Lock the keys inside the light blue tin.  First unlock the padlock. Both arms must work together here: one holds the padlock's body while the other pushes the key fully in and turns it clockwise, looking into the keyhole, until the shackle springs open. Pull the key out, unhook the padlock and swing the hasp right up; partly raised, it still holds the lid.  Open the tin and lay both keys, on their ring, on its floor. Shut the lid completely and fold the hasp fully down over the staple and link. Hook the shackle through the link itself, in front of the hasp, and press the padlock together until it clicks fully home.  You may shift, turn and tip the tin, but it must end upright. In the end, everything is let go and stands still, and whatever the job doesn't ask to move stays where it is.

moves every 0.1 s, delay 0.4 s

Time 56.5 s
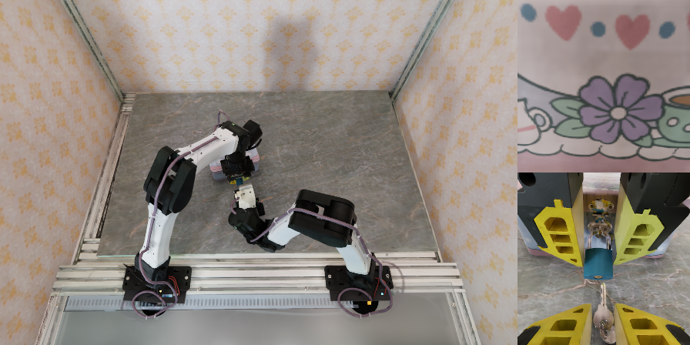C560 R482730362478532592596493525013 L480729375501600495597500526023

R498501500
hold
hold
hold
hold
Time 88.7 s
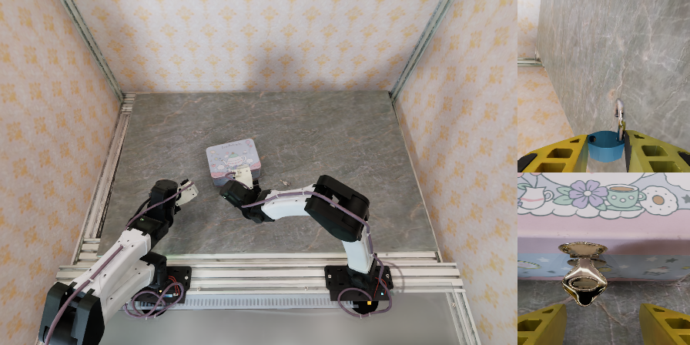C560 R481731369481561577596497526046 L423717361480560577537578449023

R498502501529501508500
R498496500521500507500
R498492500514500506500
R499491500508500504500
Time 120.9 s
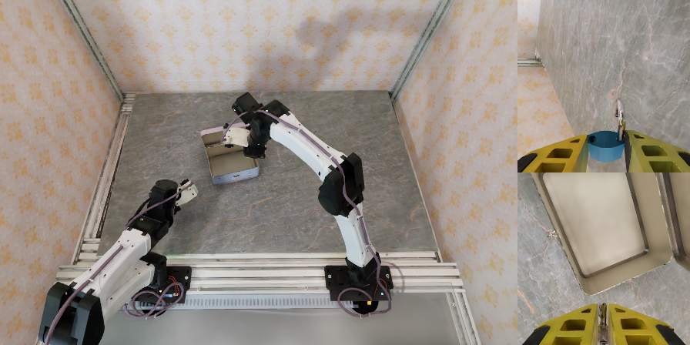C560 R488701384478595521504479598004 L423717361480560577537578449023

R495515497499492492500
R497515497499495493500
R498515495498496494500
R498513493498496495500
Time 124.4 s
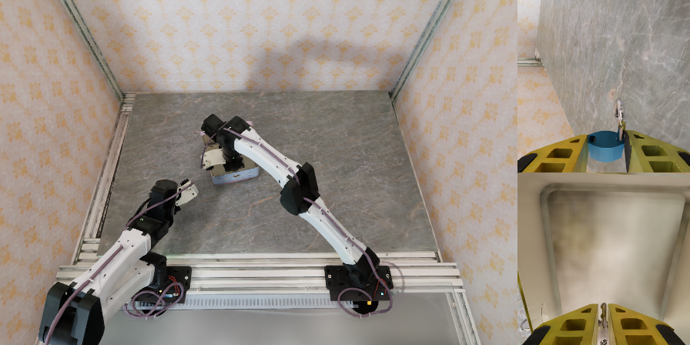C560 R474727385493599515473483595004 L423717361480560577537578449023

R496489507503500505500
R497492507503501504500
R496494507503501504500
R497497507502501504500
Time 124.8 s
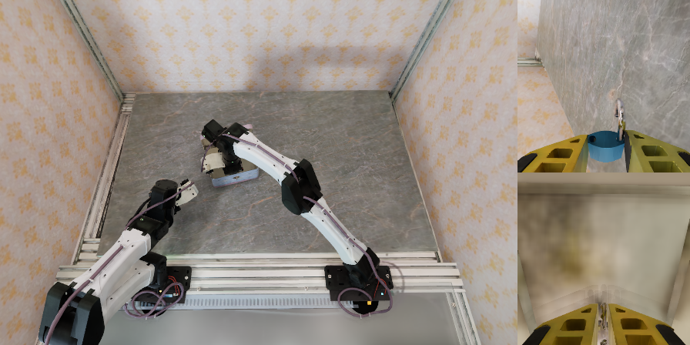C560 R471731387490598519473479594004 L423717361480560577537578449023

R497499507502501503500
R498502507501501503500
R498502506501501503500
R499502506
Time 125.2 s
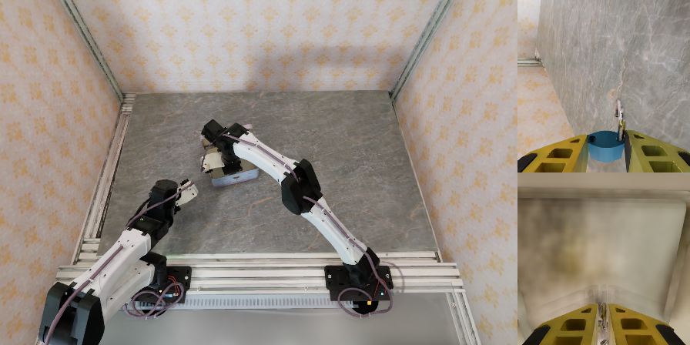C560 R471732388488597520473478594004 L423717361480560577537578449023

R499502505
R500502504
R501501504
R501501504
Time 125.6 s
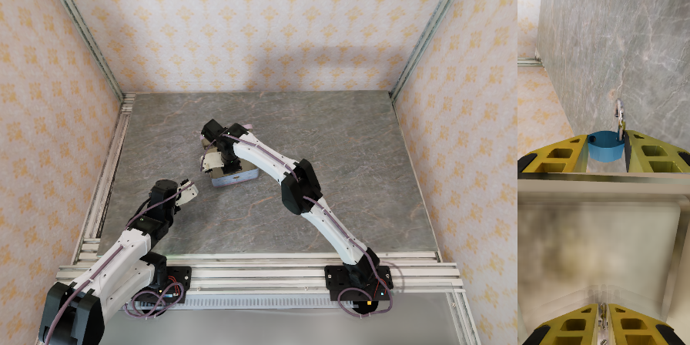C560 R470732389487597521473477593004 L423717361480560577537578449023

R502501502
R504500500
R506500498
R506499498
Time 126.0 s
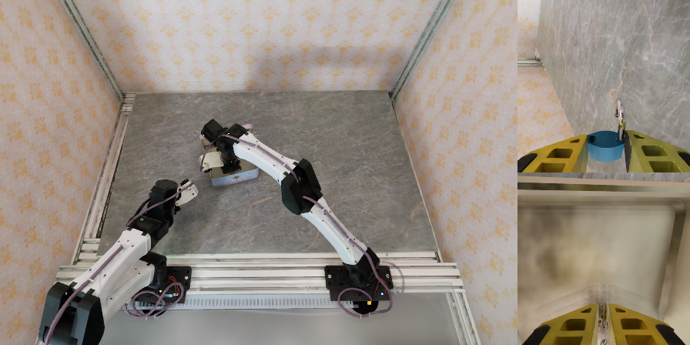C560 R469732390486596522474475593004 L423717361480560577537578449023

R505499497
R504499497
R502499497
R502500497
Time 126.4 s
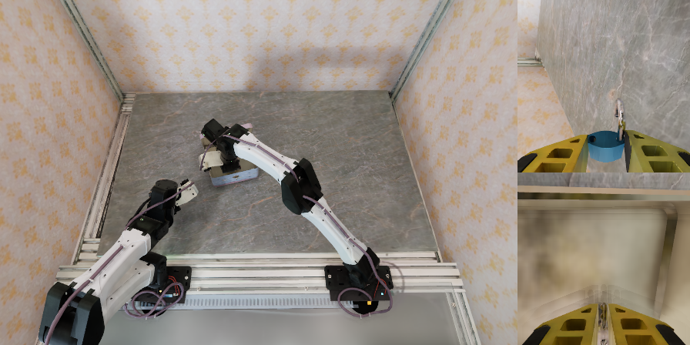C560 R469732391485596523474473593004 L423717361480560577537578449023

R501499497
R501499497499499499514
R501499497499500499514
R501499498499500499509
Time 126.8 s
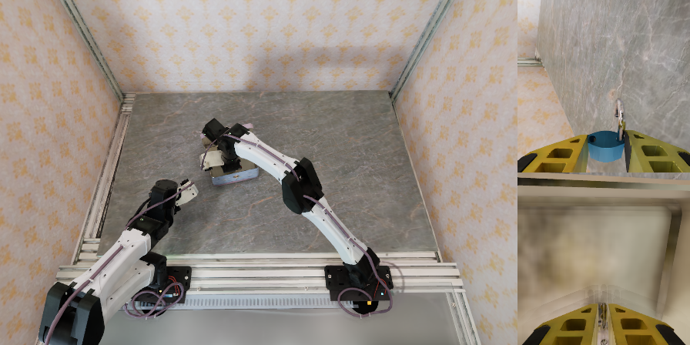C560 R469732391485596523475474593004 L423717361480560577537578449023

hold
hold
R496500502
R494500504
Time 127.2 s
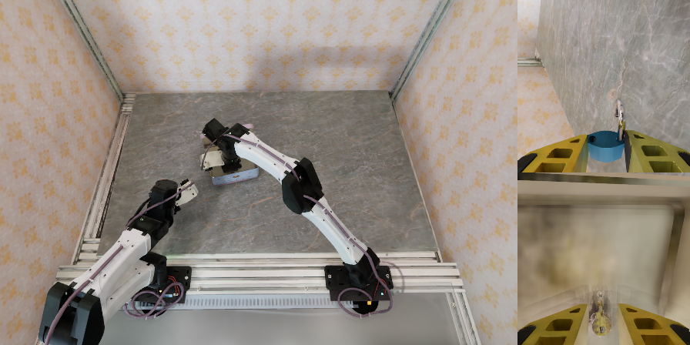C560 R470732390486596522474475593017 L423717361480560577537578449023

R494500504502500502500
R494500504502500502500
R495502503
R495502503
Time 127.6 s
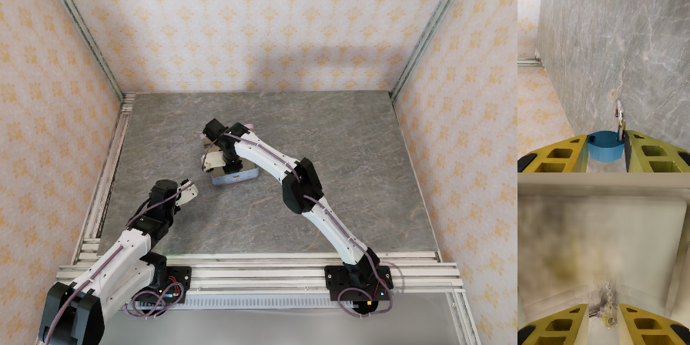C560 R471732389488597520474477594017 L423717361480560577537578449023

R496503502
R496502502
R497501502
R497501501
R498501501
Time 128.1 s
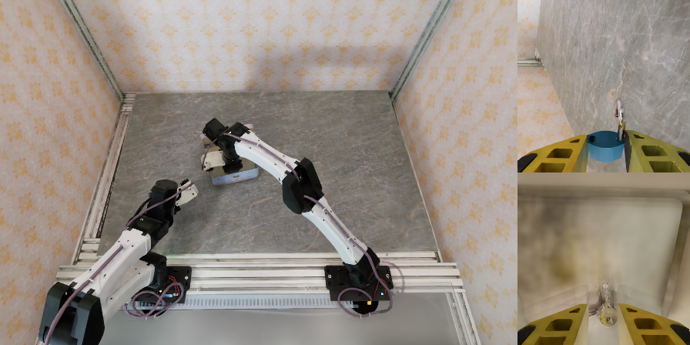C560 R471732389487597521474477594017 L423717361480560577537578449023

hold
hold
R500502499
R501502498
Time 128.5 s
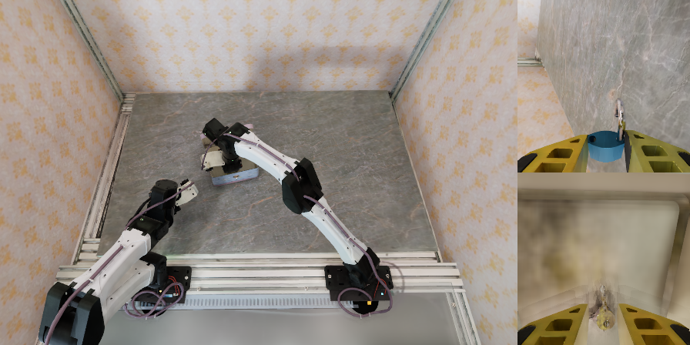C560 R470732390487597521474476594017 L423717361480560577537578449023

R501502498
R502502499
R501501499
R503490496
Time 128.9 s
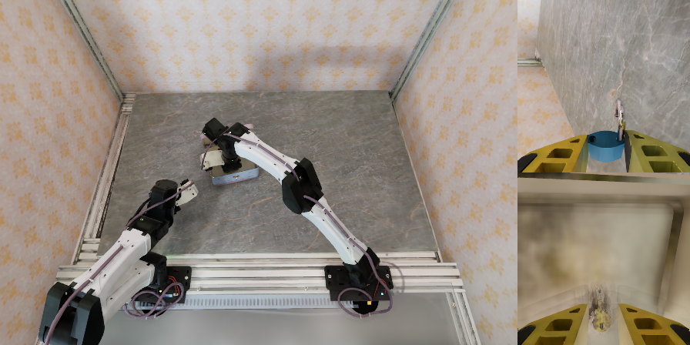C560 R470732390486597522474475593017 L423717361480560577537578449023

R504479493
R507469491
R509459488
R512449484500504506500
R514441482500507511500
R512434482502511518500
R503431490505513524500
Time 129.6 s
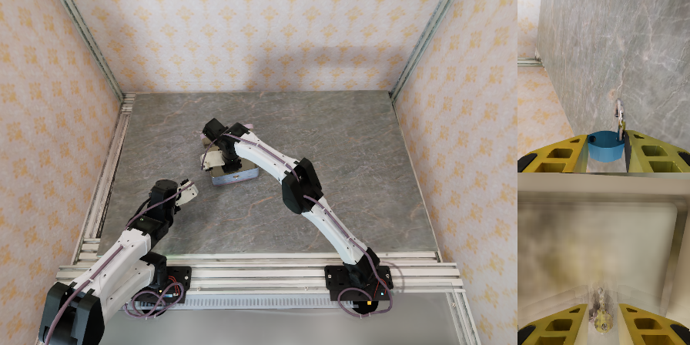C560 R471732390487597521474476594017 L423717361480560577537578449023

R496446497505511521500
R493461504504507516500
R492473507503505511500
R496479504502503508500
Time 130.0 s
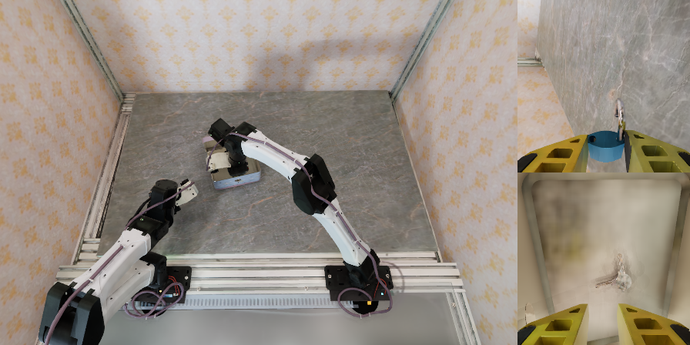C560 R477724382486597518480479596017 L423717361480560577537578449023

R497479503502503506500
R498479503502502506500
R499479503503502505500
R499480503503501505500
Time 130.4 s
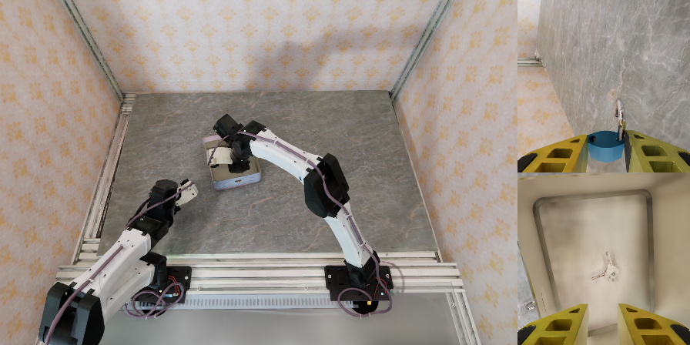C560 R476717381476595521488475596017 L423717361480560577537578449023

R499485502502500503500
R499494500
R500503500
R500504500
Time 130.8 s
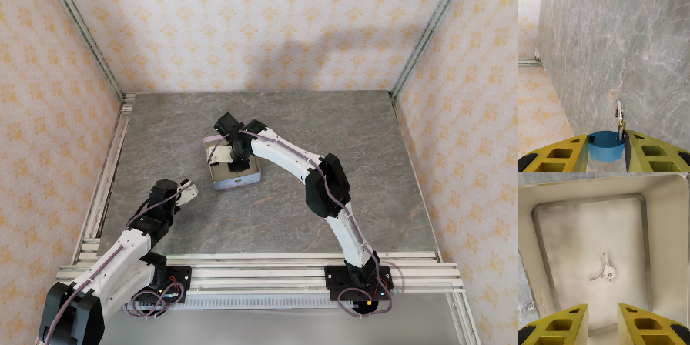C560 R476715382474594522491475596017 L423717361480560577537578449023

R500504500
R500504500
R500504500
R500504500
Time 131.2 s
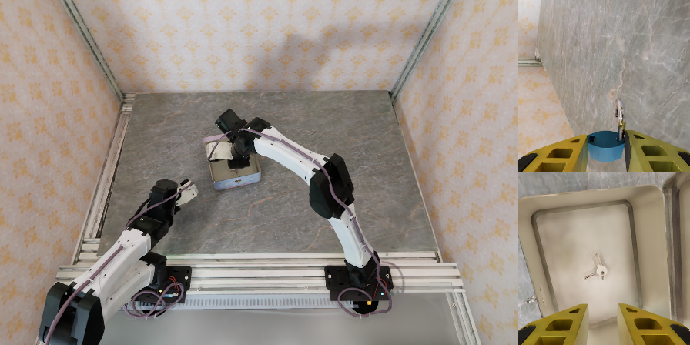C560 R476711382471593524492473596017 L423717361480560577537578449023

R500503500
R500503500
R500503500
R500504500
R500505499
R501505499
R501505499
R501505499
R501503499
R501501499
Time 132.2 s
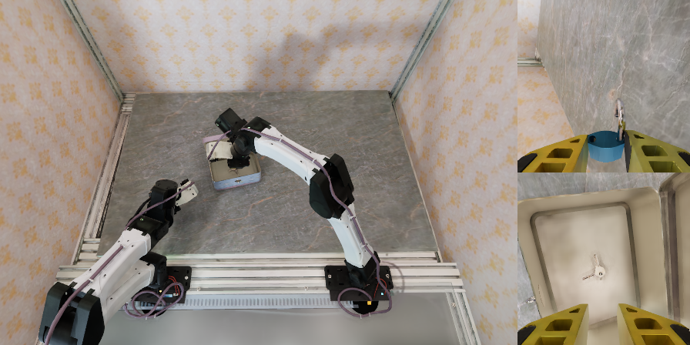C560 R475711383471592524492472596017 L423717361480560577537578449023

hold
hold
hold
R501494496501507504500
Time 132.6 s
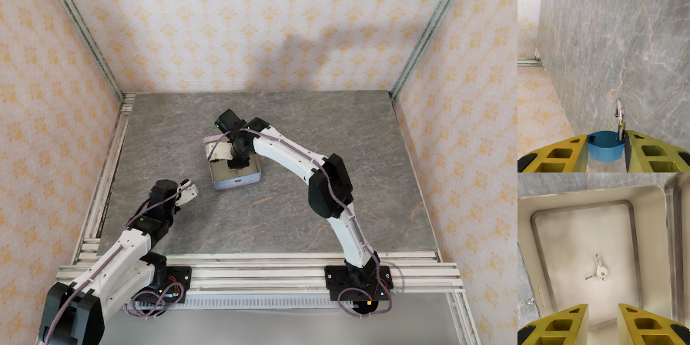C560 R475712382472593524492473596017 L423717361480560577537578449023

R502488492502514508500
R502480490503520512508
R500464493507525516508
R493450500511526520508
R492447503512528521500
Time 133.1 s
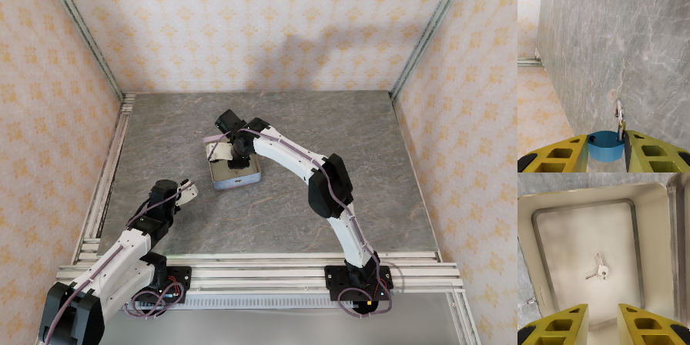C560 R476714382473593523493475596017 L423717361480560577537578449023

R494452507511528520506
R497457508510529519500
R498459510509529518506
R498458511509529519500
